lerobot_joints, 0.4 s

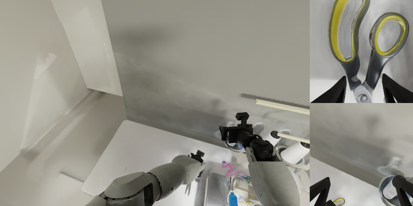R joints 6 -10 -5 108 -6 -42 9, 600 -295 352, 87 7 -50, 8 -100 0, 89. L joints 40 -1 -87 -41 74 39 -21, 527 -153 16, 21 -14 -97, -55 -83 0, 49. Torso joints -122. Base. Camera 155 60 975, 71 2 -71, 0 -100 -2
{"right_j1.pos": 6.4, "right_j2.pos": -10.1, "right_j3.pos": -5.3, "right_j4.pos": 107.9, "right_j5.pos": -6.1, "right_j6.pos": -41.6, "right_j7.pos": 8.6, "right_grip.pos": 99, "left_j1.pos": 39.7, "left_j2.pos": -1.1, "left_j3.pos": -87.0, "left_j4.pos": -40.8, "left_j5.pos": 73.9, "left_j6.pos": 38.8, "left_j7.pos": -21.1, "left_grip.pos": 55, "t1.pos": -122.1, "forward.pos": 0.0, "left.pos": 0.0, "turn_left.pos": 0.0}

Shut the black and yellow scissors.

{"right_j1.pos": 6.4, "right_j2.pos": -10.1, "right_j3.pos": -5.3, "right_j4.pos": 107.9, "right_j5.pos": -6.1, "right_j6.pos": -41.6, "right_j7.pos": 8.6, "right_grip.pos": 99, "left_j1.pos": 39.9, "left_j2.pos": -1.0, "left_j3.pos": -87.1, "left_j4.pos": -41.3, "left_j5.pos": 74.1, "left_j6.pos": 38.8, "left_j7.pos": -21.5, "left_grip.pos": 50, "t1.pos": -122.1, "forward.pos": 0.0, "left.pos": 0.1, "turn_left.pos": 0.0}
